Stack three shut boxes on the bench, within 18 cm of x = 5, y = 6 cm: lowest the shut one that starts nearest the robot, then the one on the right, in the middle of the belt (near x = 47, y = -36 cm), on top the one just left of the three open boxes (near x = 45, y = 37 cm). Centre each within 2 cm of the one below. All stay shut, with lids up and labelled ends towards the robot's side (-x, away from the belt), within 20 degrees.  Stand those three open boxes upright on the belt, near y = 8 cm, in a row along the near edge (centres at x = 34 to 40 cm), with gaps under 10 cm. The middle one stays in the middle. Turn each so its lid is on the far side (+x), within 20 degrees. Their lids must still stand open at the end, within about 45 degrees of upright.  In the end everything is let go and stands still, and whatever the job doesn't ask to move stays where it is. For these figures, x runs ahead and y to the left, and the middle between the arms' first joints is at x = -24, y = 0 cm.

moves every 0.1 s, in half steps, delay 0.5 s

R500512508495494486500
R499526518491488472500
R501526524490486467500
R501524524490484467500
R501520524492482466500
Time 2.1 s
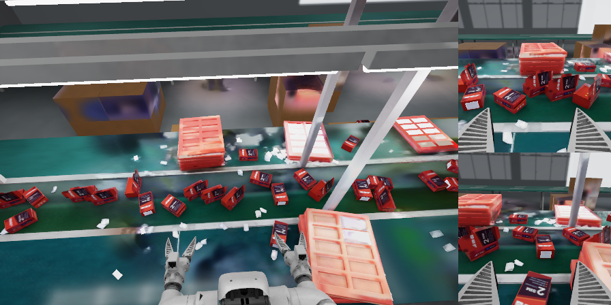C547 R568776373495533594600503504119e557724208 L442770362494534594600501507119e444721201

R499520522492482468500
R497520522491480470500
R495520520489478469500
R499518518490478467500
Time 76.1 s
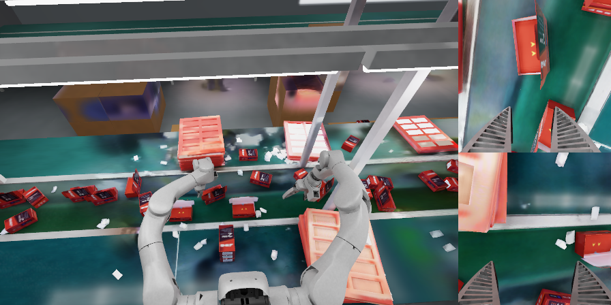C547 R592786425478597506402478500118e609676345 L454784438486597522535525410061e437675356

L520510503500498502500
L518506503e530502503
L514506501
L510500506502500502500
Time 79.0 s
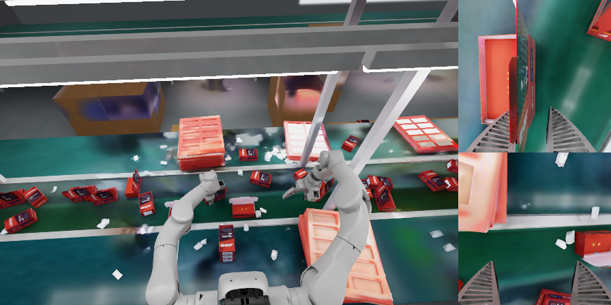C547 R592786425478597506402478500118e609676345 L467818441492597522541523412041e453697358

L496504498
L498488500
L500474498
L508452496500506502498
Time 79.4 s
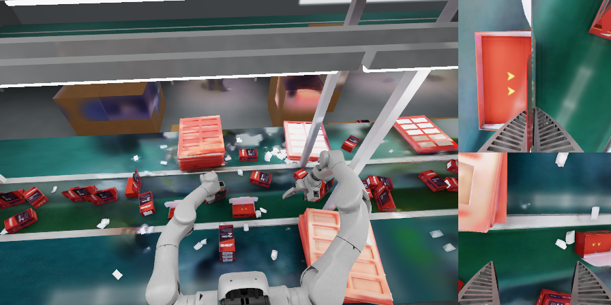C547 R592786425478597506402478500118e609676345 L467818442492597523540524412003e455698358

L516440495500512502498
L530430491498524502498
L537426488498534506498
L524448499502522504498
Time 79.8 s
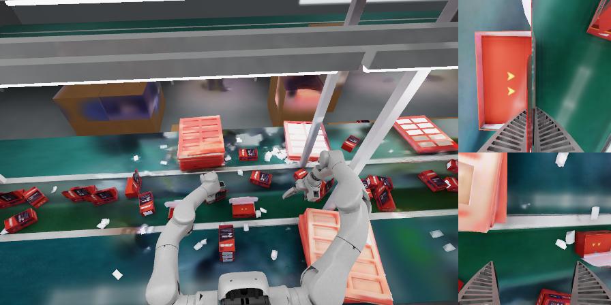C547 R592786425478597506402478500118e609676345 L467817441492597522540523411003e453696358

L510474508502508500498
L498490508
L500492508
L500492506
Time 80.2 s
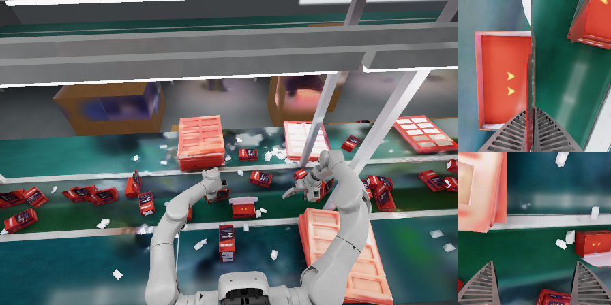C547 R592786425478597506402478500118e609676345 L472805437492598521525522406003e448690358

L500494506
L502496504
L502496502
hold
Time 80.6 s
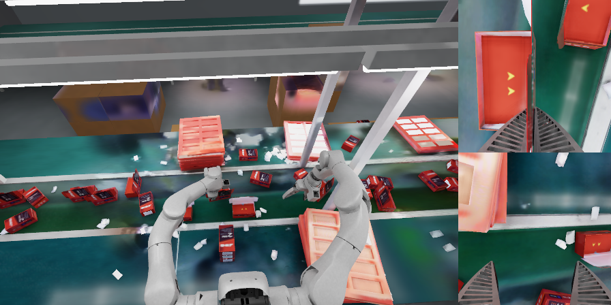C547 R592786425478597506402478500118e609676345 L473803437493597521522522405003e447686358

hold
hold
hold
L486486509504516502498
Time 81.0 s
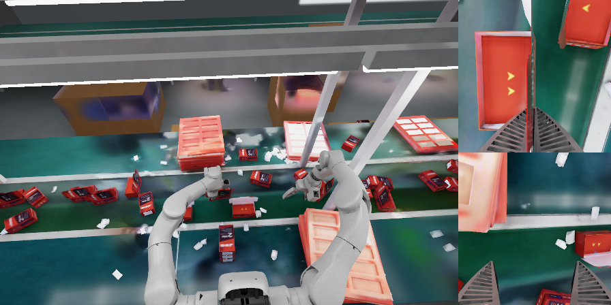C547 R592786425478597506402478500118e609676345 L473802438493597522522523405003e446686358

L471474521506532502498
L459466526506536504498
L459462526506536504498
L463462524506538504498
L461464524504538504498
L465466522504536506498
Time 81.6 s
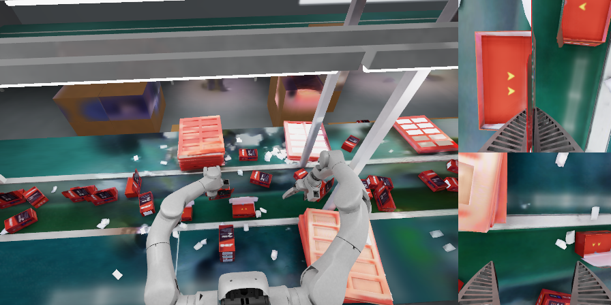C547 R592786425478597506402478500118e609676345 L470800439494597524510525404003e442684357

L465468522506536506498
L469472521504538506498
L471474517504538508498
L473476515504536508498
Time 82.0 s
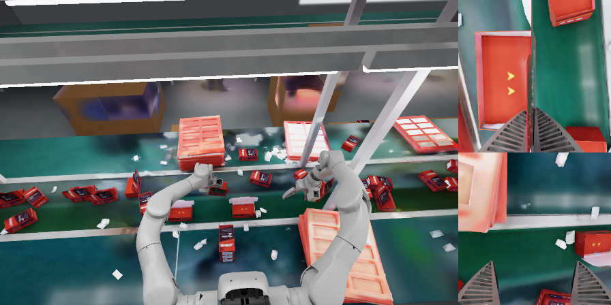C547 R592786425478597506402478500118e609676345 L462793444499596529482528406003e432678355

L477480515502536508498
L481484515502536508498
L487486511504538508498
L494490508504538508498
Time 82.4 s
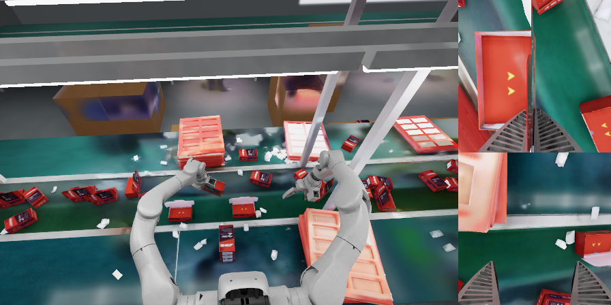C547 R592786425478597506402478500118e609676345 L455788448502595532456529415003e427675353

L494492506502536508498
L498496504502536510498
L504500502502538510498
L508504498500538510498
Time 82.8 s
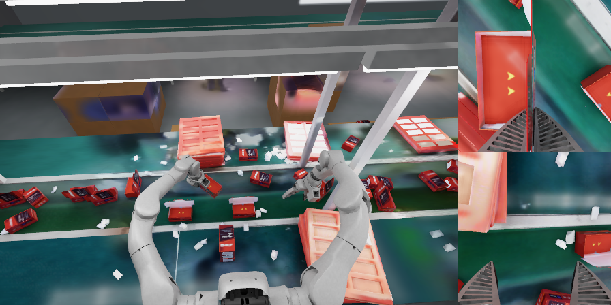C547 R592786425478597506402478500118e609676345 L450784450504595532433526431003e427673353

L512506495500538510498
L516510491500538510498e514510507
L518512491500538508498e514510505
L521522485498536508498
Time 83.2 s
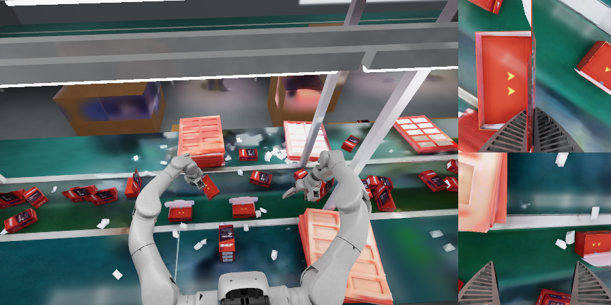C547 R592786425478597506402478500118e609676345 L447783451506594532415522452003e429673353

L523522483498536510498
L529520483500538510498
L529518485500538510498
L533518484498538510498
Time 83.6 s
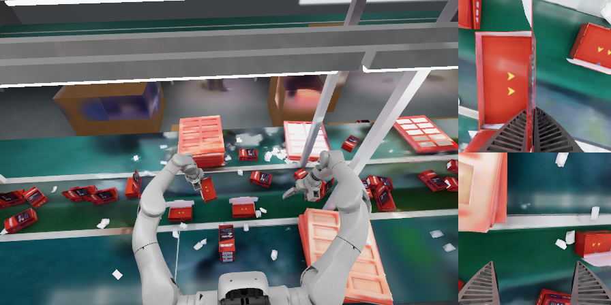C547 R592786425478597506402478500118e609676345 L449784452507595531404515477003e433674354

L535520482498538510498
L537520482500536510498
L537522480500536510498
L539522482498538508498
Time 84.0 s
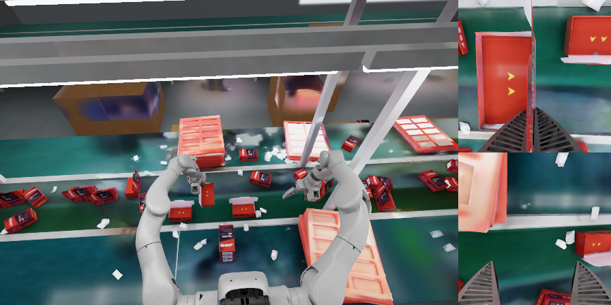C547 R592786425478597506402478500118e609676345 L452788450507596529400506504003e437674355

L539522482498538508498
L539522480498538510498
L541522482498538510498
L543522482498538510498
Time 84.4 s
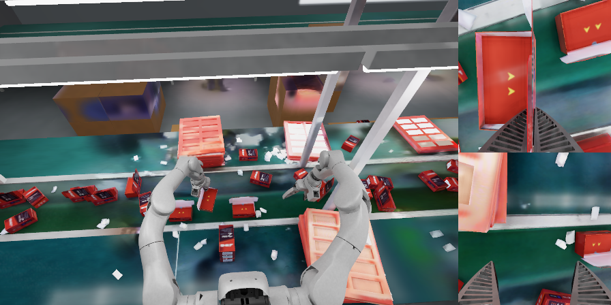C547 R592786425478597506402478500118e609676345 L457792447506596526405498530003e441674356

L541524482498538510498
L539524482498538508498
L539524482498538508498
L537524484498538510498
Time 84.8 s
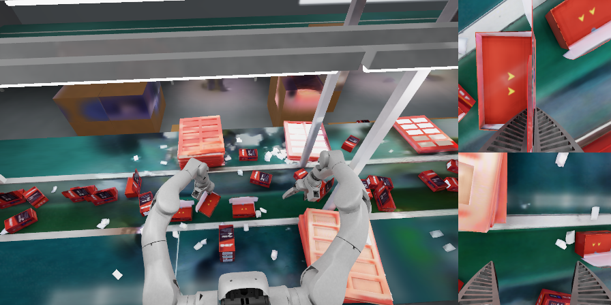C547 R592786425478597506402478500118e609676345 L463796444506597522417492555003e446674356

L537524484496538510498
L535524484496538508498
L531524487496538508498e522516501
L527524485494540510498
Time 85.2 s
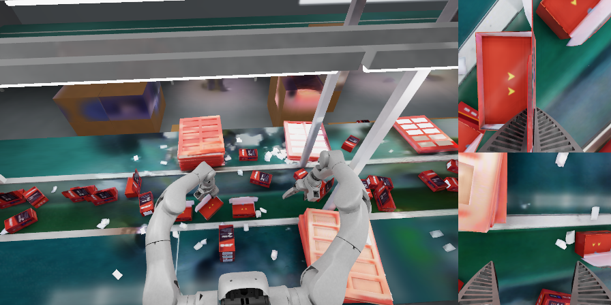C547 R592786425478597506402478500118e609676345 L469801442504598520435487575003e452674356

L525528483494538508498
L521526487494538508498
L517526489494538508498
L514524493496524506498
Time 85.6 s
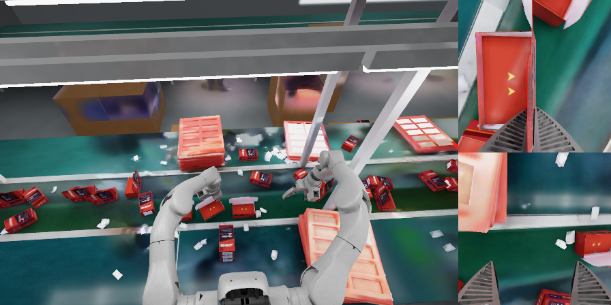C547 R592786425478597506402478500118e609676345 L475805441501599517459485590003e458676356

L510522492496512502498
L504520494498506500498
L502518494498504500498
L502516496498504502498
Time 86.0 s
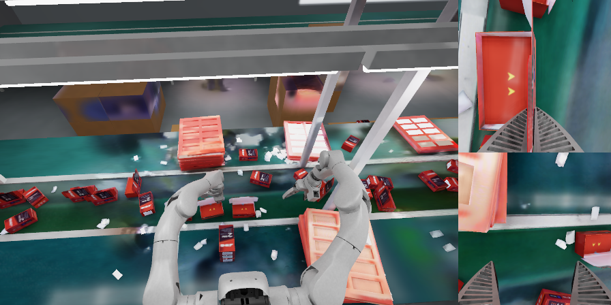C547 R592786425478597506402478500118e609676345 L478809440498599513486487598003e462680356

L502516496
L504516494498504500498
L502514494498506500498
L502510494
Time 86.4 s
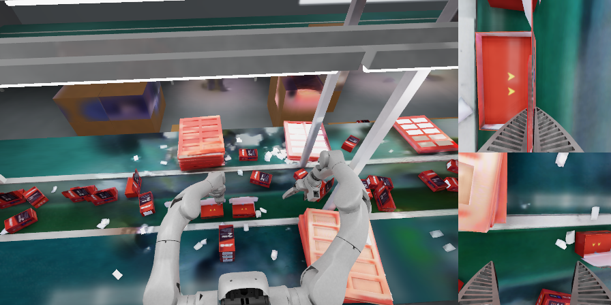C547 R592786425478597506402478500118e609676345 L479812440498599512492488599003e464683356

L502506494
L502504494
L502504494
L502504494
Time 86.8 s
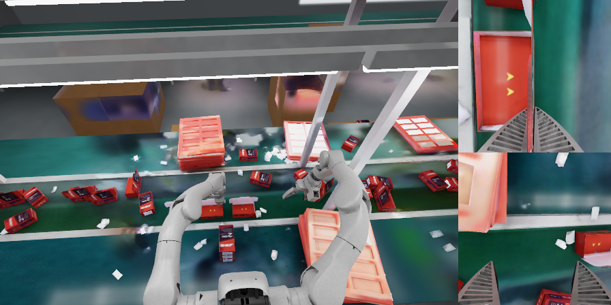C547 R592786425478597506402478500118e609676345 L480814440498599512494488599003e465685356

L502504494
L500504496
L500502496
hold
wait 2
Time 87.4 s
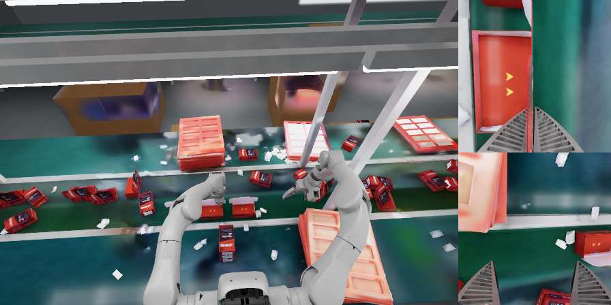C547 R592786425478597506402478500118e609676345 L480815440498599512495488599003e465685356

hold
L500500502500498500538
L500500502500498500538
L500500500500500500525
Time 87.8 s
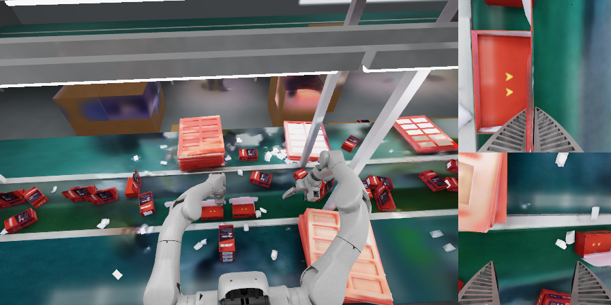C547 R592786425478597506402478500118e609676345 L480815439498599511495489599003e465686356

hold
hold
hold
hold
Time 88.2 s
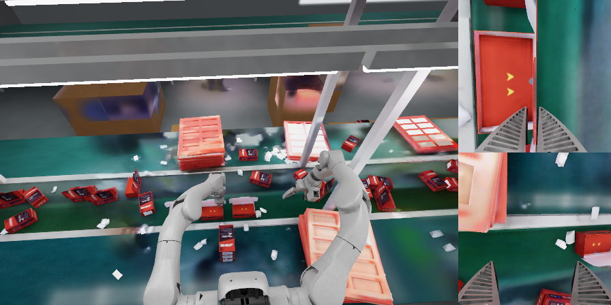C547 R592786425478597506402478500118e609676345 L480815439498599511495488599035e465686356

L500472506
L500444510
L499420512
L499408514
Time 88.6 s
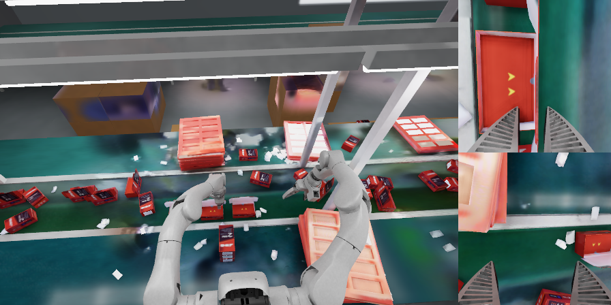C547 R592786425478597506402478500118e609676345 L480815439498599511495489599038e465684356

L499400516
L501398516
L493404512510498506540
L486408507517498513540
L474410503508500502540
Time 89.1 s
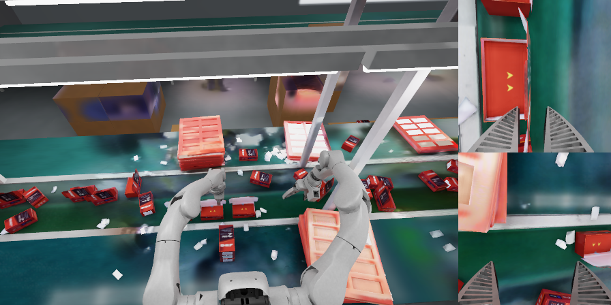C547 R592786425478597506402478500118e609676345 L480802441497599511495489599038e464677355

L468410502499502488525
L462424502492500492513
L462434502490500500500
L480462505
